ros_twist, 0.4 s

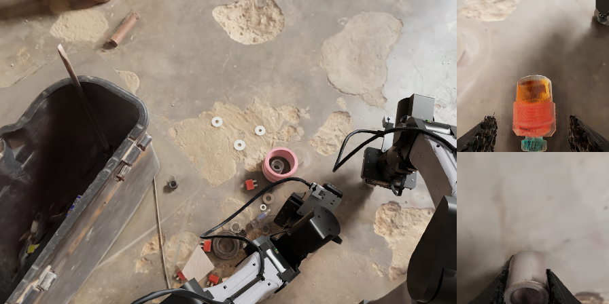R 284 -364 25, -1 0 -100, -43 -90 0, 27. L 259 -220 23, 51 -53 -67, -72 -69 0, 53. Camera 130 -11 877, 31 -6 -95, -20 -98 0

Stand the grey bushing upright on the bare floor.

right_twist: {linear: {x: 0.000, y: 0.000, z: 0.000}, angular: {x: 0.00, y: 0.00, z: 0.00}}
right_gripper: {position: 0.050}
left_twist: {linear: {x: -0.001, y: -0.001, z: -0.001}, angular: {x: -0.01, y: 0.00, z: 0.00}}
left_gripper: {position: 0.018}
